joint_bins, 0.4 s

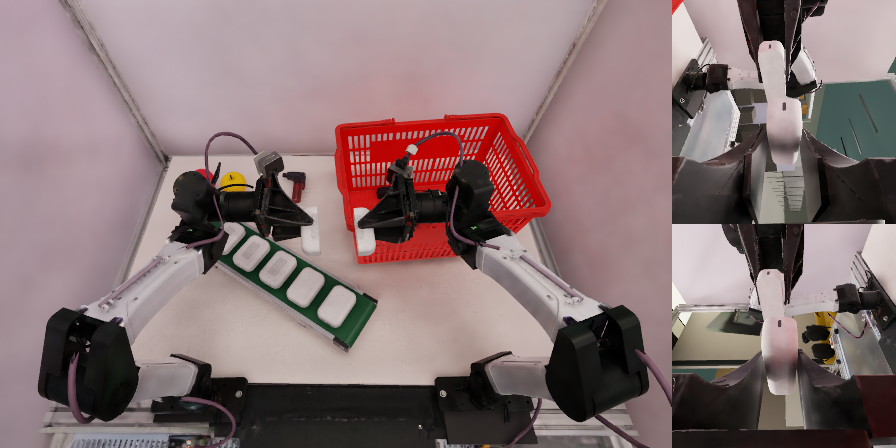R joints 19 75 52 22 -72 89, 221 -47 337, -2 100 -1, 1 -1 -100, 27. L joints -18 75 50 41 73 -102, 227 53 349, 2 -100 2, -5 2 100, 28. Camera -140 -8 872, 56 2 -83, 0 -100 -2

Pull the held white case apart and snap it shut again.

128 127 128 127 128 128 0 128 129 128 131 128 126 0
